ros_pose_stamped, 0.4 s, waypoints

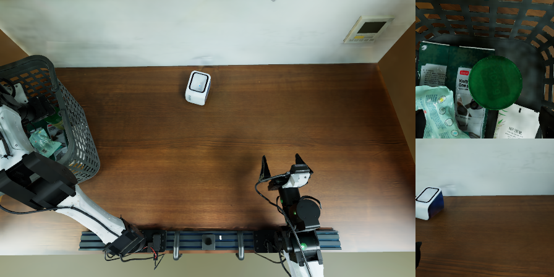R 244 -227 187, 99 9 -7, 9 -99 -6, 100. L 418 604 174, 41 28 -87, 54 -84 -2, 92. Camera 49 -7 860, 37 1 -93, 0 -100 -2
right_pose: {position: {x: 0.2442, y: -0.2275, z: 0.1866}, orientation: {x: -0.730, y: -0.011, z: -0.682, w: 0.054}}
right_gripper: {position: 0.1000}
left_pose: {position: {x: 0.4183, y: 0.6041, z: 0.1745}, orientation: {x: -0.929, y: -0.268, z: -0.241, w: 0.079}}
left_gripper: {position: 0.0925}

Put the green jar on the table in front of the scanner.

right_pose: {position: {x: 0.2442, y: -0.2275, z: 0.1867}, orientation: {x: -0.730, y: -0.011, z: -0.682, w: 0.055}}
left_pose: {position: {x: 0.4213, y: 0.5951, z: 0.1658}, orientation: {x: -0.936, y: -0.253, z: -0.235, w: 0.070}}
left_gripper: {position: 0.0918}
